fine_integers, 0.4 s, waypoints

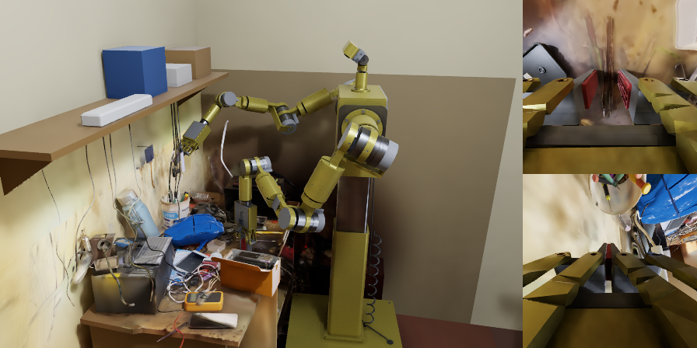R 758 -58 299, 46 61 -65, -81 58 -3, 0. L 413 181 20, 0 1 -100, 74 -67 0, 29. Camera 126 1768 928, 13 -93 -34, -99 -14 0
75751,-5840,29931,-10755,20551,4611,0,41274,18149,1989,-28675,-12740,-66,2885

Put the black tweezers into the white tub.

75762,-5857,29927,-10752,20548,4600,0,41313,18096,1629,-28711,-12731,-76,2996
